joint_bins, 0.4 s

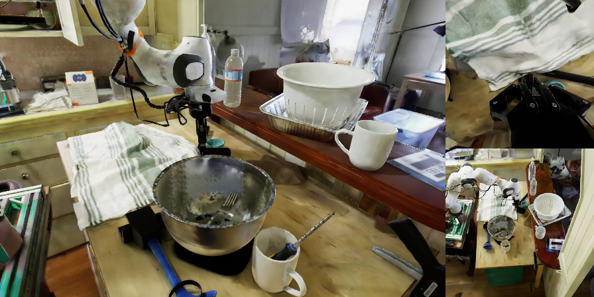R joints -9 24 25 -118 -22 140 50, 580 154 60, 4 -4 -100, 33 94 -2, 28. Camera 285 -588 467, 40 79 -46, 90 -43 4

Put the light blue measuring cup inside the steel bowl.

131 136 124 129 124 135 131 83
